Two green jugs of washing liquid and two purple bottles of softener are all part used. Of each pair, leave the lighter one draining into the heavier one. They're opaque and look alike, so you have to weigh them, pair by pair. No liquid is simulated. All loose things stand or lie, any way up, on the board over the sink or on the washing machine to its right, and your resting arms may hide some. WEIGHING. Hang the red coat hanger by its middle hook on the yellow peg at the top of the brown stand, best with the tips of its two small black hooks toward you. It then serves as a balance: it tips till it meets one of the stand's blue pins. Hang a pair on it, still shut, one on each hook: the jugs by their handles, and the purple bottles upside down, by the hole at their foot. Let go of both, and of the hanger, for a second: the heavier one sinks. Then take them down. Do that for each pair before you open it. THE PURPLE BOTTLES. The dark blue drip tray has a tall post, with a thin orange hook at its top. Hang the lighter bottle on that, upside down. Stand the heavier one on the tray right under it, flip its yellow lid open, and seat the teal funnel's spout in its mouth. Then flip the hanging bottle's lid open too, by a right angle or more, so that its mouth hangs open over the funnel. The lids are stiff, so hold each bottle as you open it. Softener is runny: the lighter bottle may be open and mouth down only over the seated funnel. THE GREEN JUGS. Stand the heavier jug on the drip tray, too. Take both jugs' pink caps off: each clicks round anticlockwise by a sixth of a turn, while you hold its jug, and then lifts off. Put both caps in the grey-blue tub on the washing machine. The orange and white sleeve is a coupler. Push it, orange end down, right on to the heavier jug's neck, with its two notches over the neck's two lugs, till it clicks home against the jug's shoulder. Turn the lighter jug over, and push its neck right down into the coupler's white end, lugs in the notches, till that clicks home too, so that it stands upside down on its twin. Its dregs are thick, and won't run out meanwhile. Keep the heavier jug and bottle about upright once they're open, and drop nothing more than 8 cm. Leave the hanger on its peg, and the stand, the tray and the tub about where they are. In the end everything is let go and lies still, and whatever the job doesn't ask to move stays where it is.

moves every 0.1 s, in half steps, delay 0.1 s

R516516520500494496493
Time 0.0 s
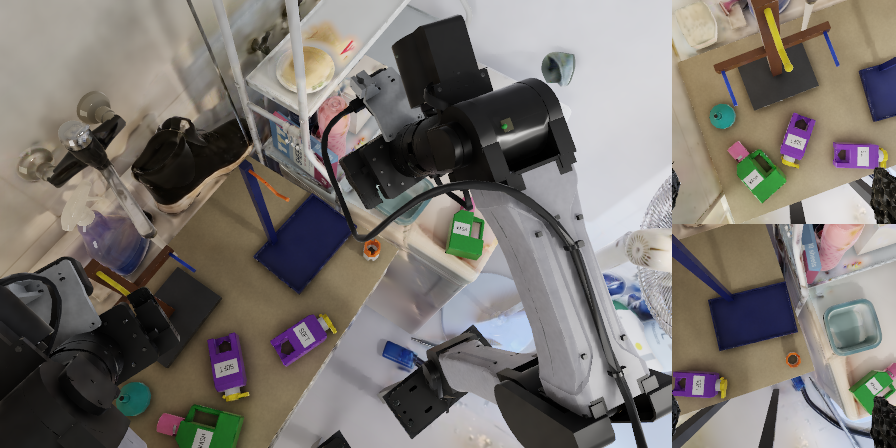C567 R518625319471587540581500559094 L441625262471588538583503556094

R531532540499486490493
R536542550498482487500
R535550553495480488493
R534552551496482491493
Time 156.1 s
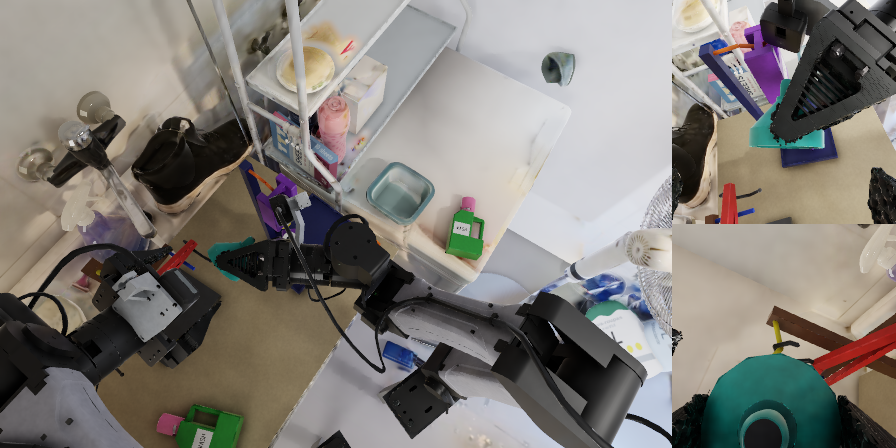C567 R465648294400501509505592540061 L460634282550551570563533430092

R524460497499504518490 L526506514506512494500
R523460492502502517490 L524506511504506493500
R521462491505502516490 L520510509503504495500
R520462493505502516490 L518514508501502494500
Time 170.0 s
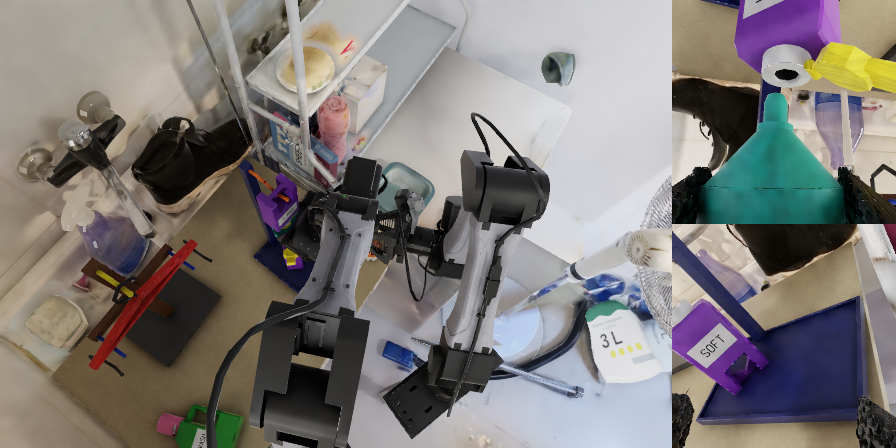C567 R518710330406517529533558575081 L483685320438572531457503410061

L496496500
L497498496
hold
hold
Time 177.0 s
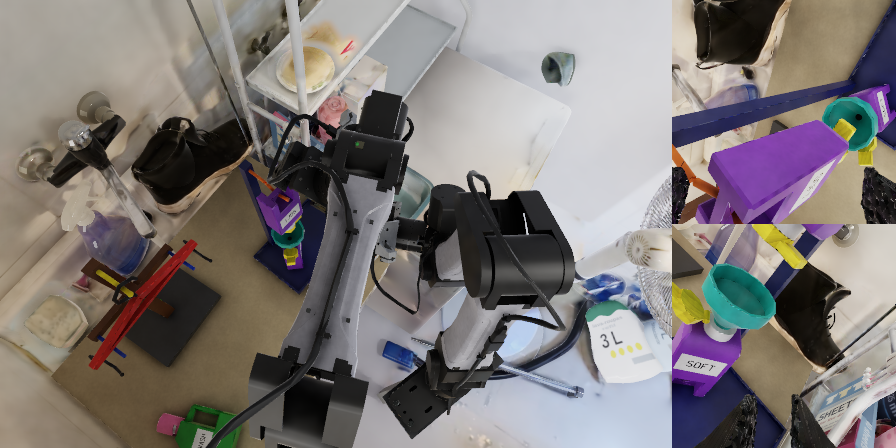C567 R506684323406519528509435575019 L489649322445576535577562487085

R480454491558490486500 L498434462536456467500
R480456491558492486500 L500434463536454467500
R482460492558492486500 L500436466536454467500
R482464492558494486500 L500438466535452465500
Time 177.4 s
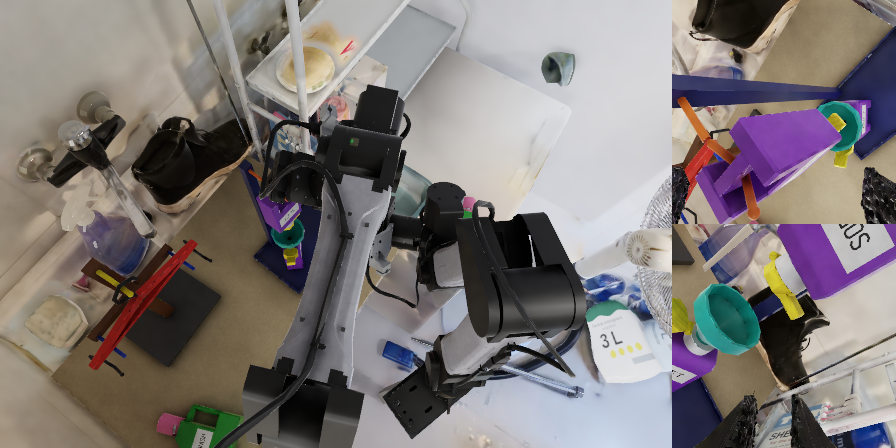C567 R503678321405517527501416555019 L488646320447578533584552512085

R485470494559496484500 L500444466534452466500
R489474496560496483500 L500446468533452466500
R491476500561498481500 L501448469532452467500
R494482503561500481500 L502452471532452467500
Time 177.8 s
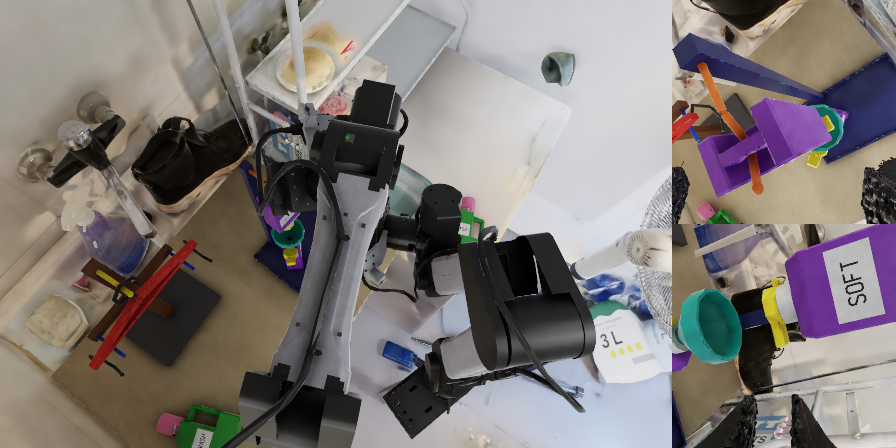C567 R501674320405516528493405530019 L488644318450581531584538538085

R496488503553502483500 L501458473531452469500
R497490505545504484500 L500462475528452470500
R490488510534504489500 L498464478528452470500
R482488513524502493500 L498466483527452472500
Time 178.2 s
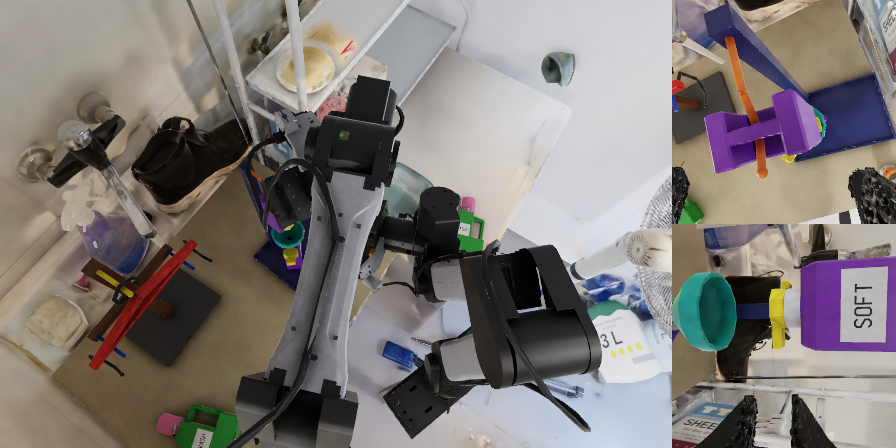C567 R500674319406517531486402511019 L488643316452583529577523560085

R478492515515502497500 L500474491524458472500
R479492518513502498500 L504476497522466473500
R484490521512504500500 L504480500516476479500
R486482522513504501500 L499488497511486483500
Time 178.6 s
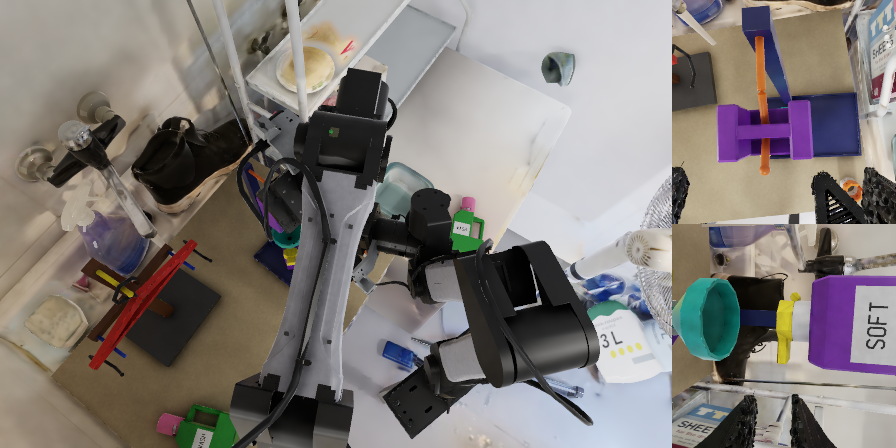C567 R497676319407519530483402510019 L487641317456585530566507575085

R487480523513502501500 L497494494507492488500
R486480522512502502500 L491498491507496488500
R486480522512502502500 L492498489506498489500
R488480521512502502500 L497484494509500491500
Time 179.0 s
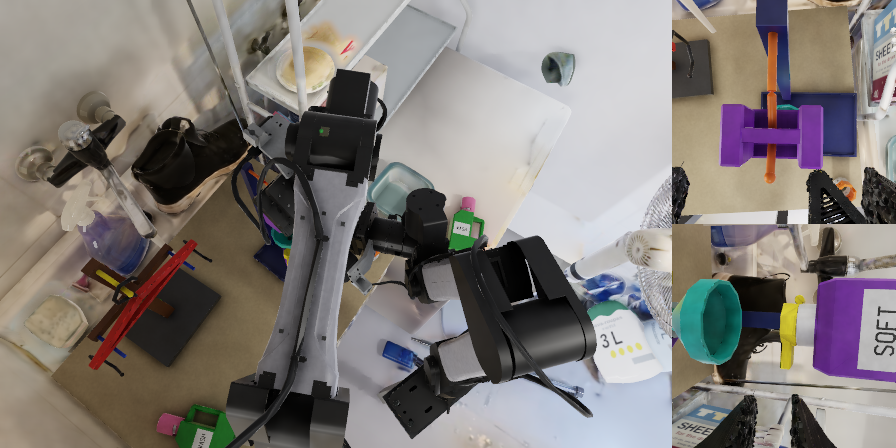C567 R496676319407520530483402510019 L485645316457587525562508578085

R491476520512502502500 L504466497514502492500
R493474521512502502500 L506458497516502493500
R494476519512502502500 L506458494515502494500
R494476519512502502500 L504458493515502494500
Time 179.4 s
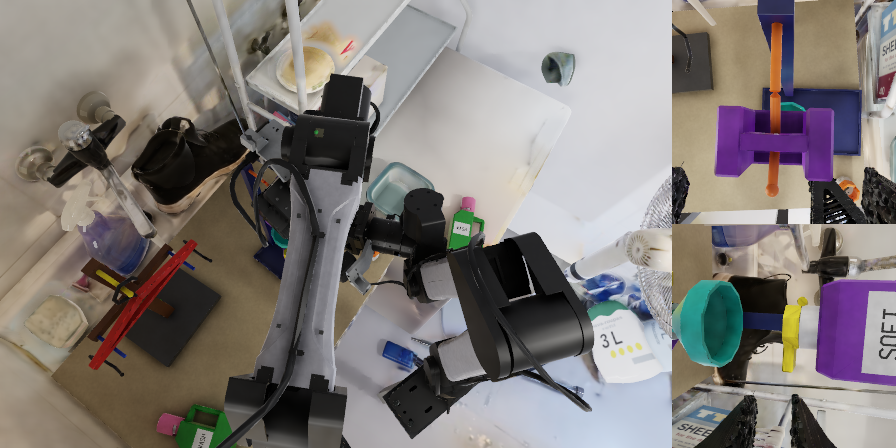C567 R496676320407519531483402509019 L485646316458587525562507578085

R496480516510502503500 L504458493515502494500
R497486510506502501500 L503464495512502495500
R497492505 L502480496506502497500
R499496502
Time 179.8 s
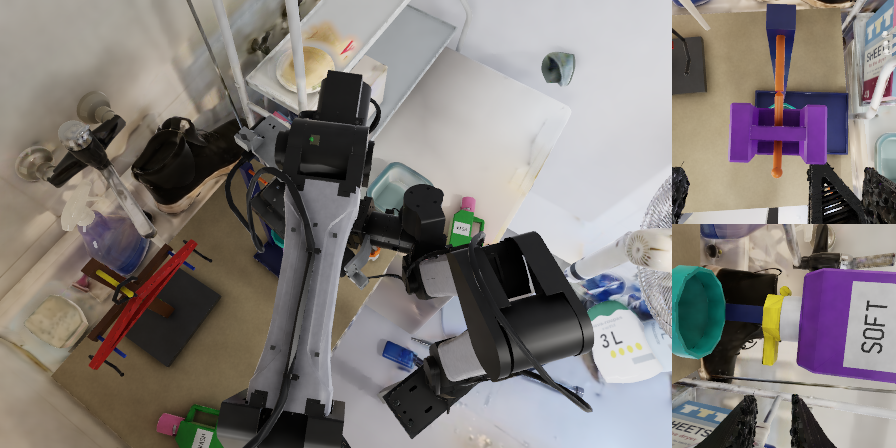C567 R495674321407517532483402505019 L486641315460587531563501578085

L500506504
L500506504
L501506503
L501504503
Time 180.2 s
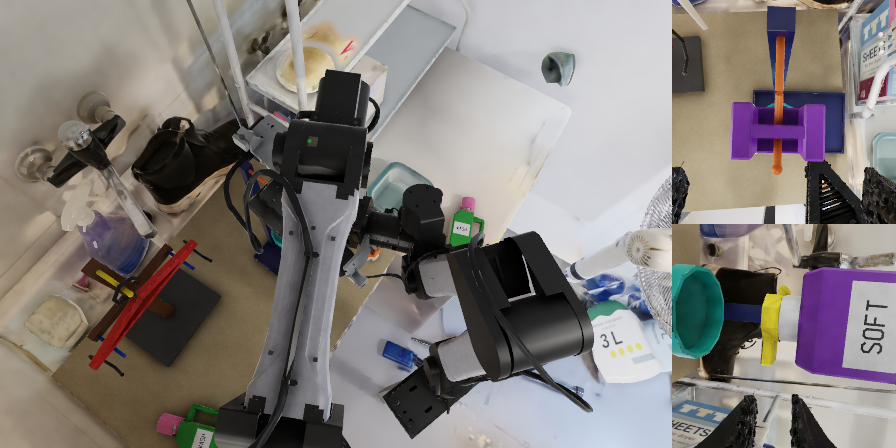C567 R495674322407517532483402505019 L486640315461587532563500578085

L501504503
L501504503
L501506503
L501504503
L501504503
L501504503
L501504503
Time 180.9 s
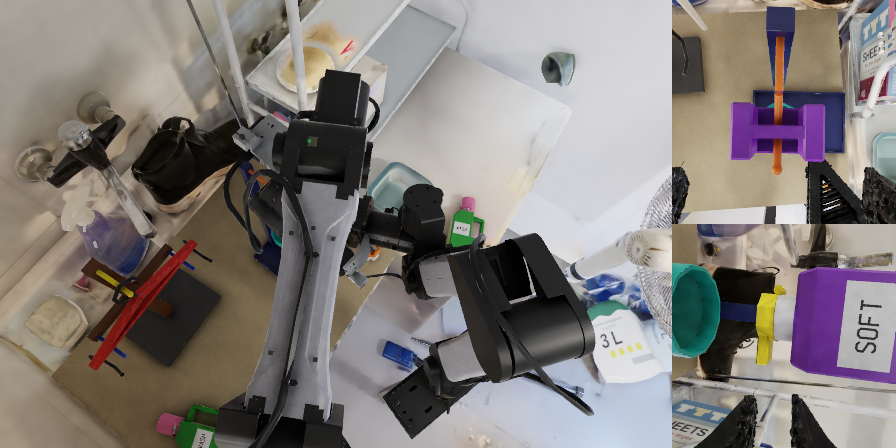C567 R495673322407517532484401504019 L486640315461587532563500578085

L501504503
L501504503
hold
hold
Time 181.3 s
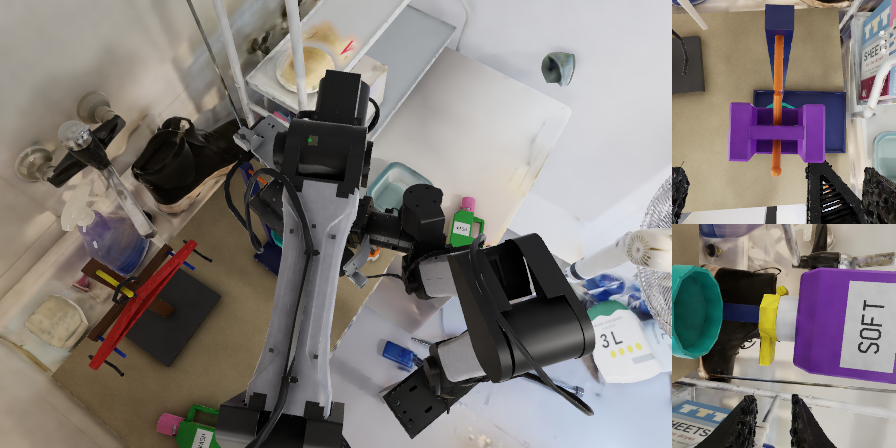C567 R495673322407517532483402505019 L486641315461587531563500578085

hold
hold
L494512511504502502500
L490526522
L483540523
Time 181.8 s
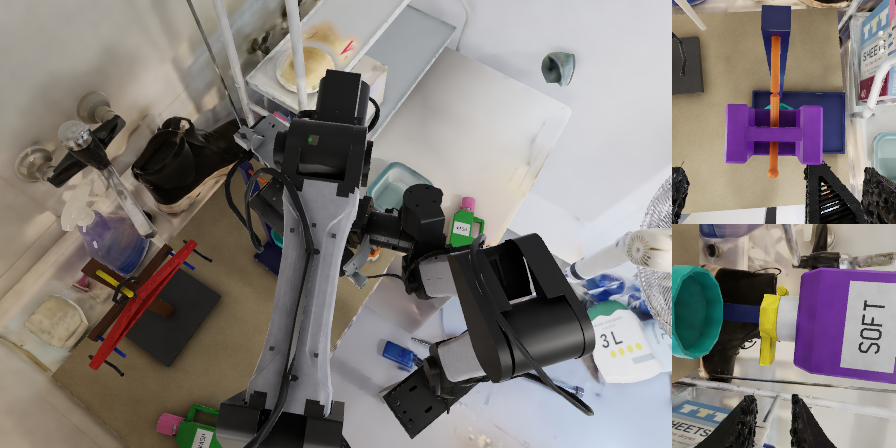C567 R495673322407517532483402505019 L486642317461586532564500577085

L479546518
L479542513
L484534509
L487526507500500500500
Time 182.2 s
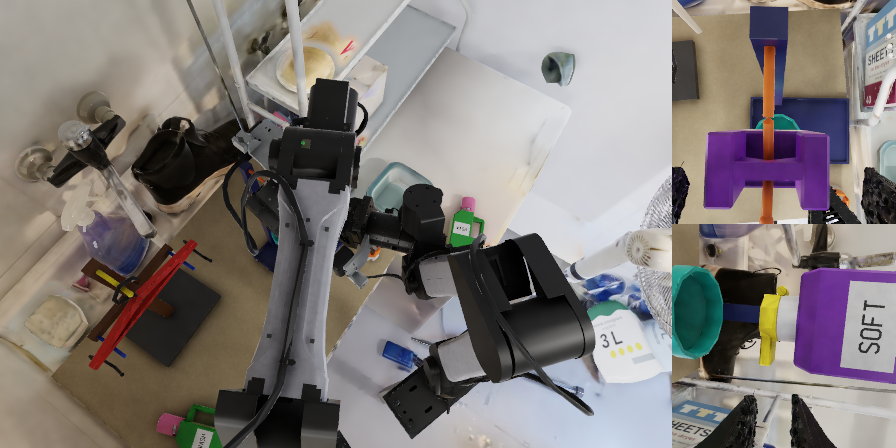C567 R495673322407517532483402505019 L483648319461586531563501577085

L489522503
L493514501
L495516497
L497514494
